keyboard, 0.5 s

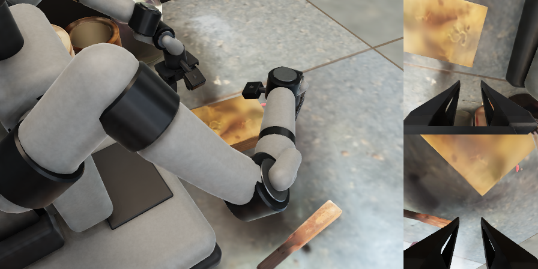R 206 772 617, 7 100 5, 42 -8 90, 41. L -62 771 735, 10 99 -11, -83 2 -56, 41. Camera 947, -1 80 60, 100 1 0

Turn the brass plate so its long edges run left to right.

R> d7 f26 w16 i1 e5 L> a2 f29 w1 k1 q8
